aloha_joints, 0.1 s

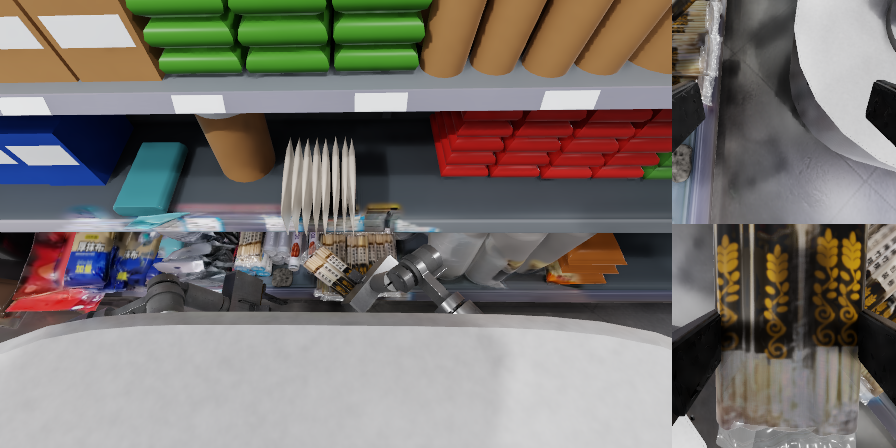R joints 118 -93 -131 -65 19 66 -14, 390 -30 207, 26 27 -92, 77 -64 3, 68. L joints -86 -62 149 -114 -29 58 33, 272 173 277, 0 -57 -82, -100 0 0, 94. Torso joints 28. Base. Camera 62 -1 1122, 52 3 -86, 2 -100 -3
[-1.508, -1.087, 2.604, -1.986, -0.506, 1.004, 0.584, 1.00, 2.057, -1.621, -2.282, -1.134, 0.334, 1.158, -0.242, 0.72, 0.028, 0.000, 0.000, 0.000]

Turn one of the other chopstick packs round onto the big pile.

[-1.508, -1.087, 2.604, -1.986, -0.506, 1.004, 0.584, 1.00, 2.049, -1.677, -2.213, -1.047, 0.176, 1.101, -0.034, 0.50, 0.028, 0.000, 0.000, -0.001]
